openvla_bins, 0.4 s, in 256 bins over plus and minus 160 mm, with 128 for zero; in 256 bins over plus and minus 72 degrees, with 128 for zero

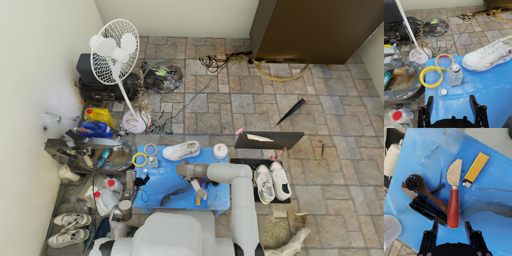R 26 322 1312, 23 39 89, -87 50 1, 52. L -299 274 1219, 11 -46 88, 99 12 -6, 70. Camera 1410, 1 -45 -89

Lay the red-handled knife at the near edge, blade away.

129 144 144 134 143 123 190 128 128 128 128 128 128 255
